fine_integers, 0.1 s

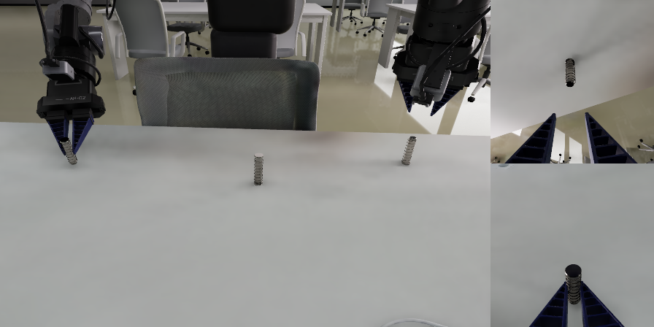R 360 -344 42, 84 22 -50, 26 -97 0, 16. L 328 317 117, -27 15 -95, -50 -87 0, 36. Camera 901 3 332, -86 -2 -51, -2 100 0
35984,-34376,4172,-25955,-3388,-14939,1556,32809,31748,11743,-29234,7866,4695,3583

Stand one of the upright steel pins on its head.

35515,-34595,4532,-27178,-3541,-12915,0,32810,31752,11743,-29223,7865,4708,3638
